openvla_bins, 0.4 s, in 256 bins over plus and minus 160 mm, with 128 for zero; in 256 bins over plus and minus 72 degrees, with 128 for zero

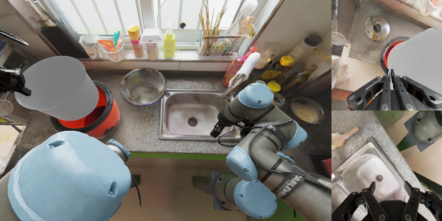R 251 82 649, -1 42 91, -61 72 -34, 87. L -494 -65 461, 9 40 91, 94 -33 5, 6. Camera 917, -1 -43 -90

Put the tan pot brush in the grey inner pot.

204 125 145 127 145 163 252 128 128 128 128 128 128 1
